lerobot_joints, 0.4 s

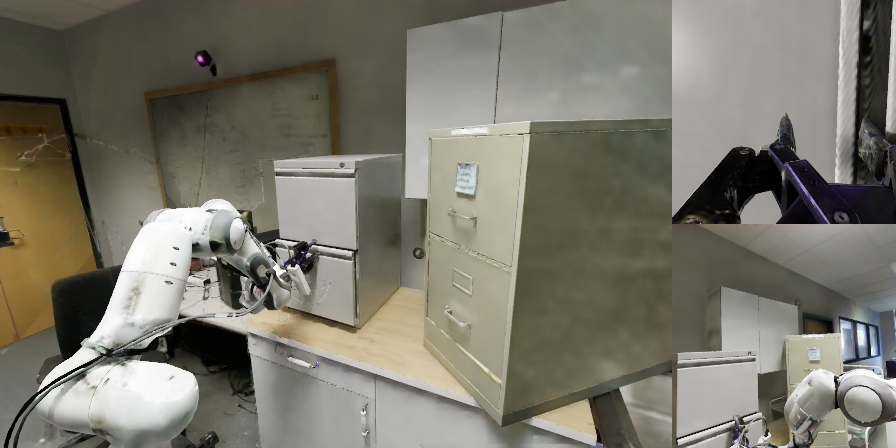R joints 22 36 1 -105 -146 97 74, 793 182 352, 88 -23 41, 43 2 -90, 56. Camera -180 -548 744, 81 53 -24, 54 -84 -4
{"j1.pos": 22.0, "j2.pos": 36.4, "j3.pos": 1.3, "j4.pos": -104.6, "j5.pos": -146.4, "j6.pos": 97.3, "j7.pos": 74.0, "grip.pos": 64}

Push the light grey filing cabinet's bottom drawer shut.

{"j1.pos": 21.9, "j2.pos": 40.1, "j3.pos": 0.3, "j4.pos": -97.7, "j5.pos": -146.4, "j6.pos": 101.0, "j7.pos": 71.9, "grip.pos": 63}
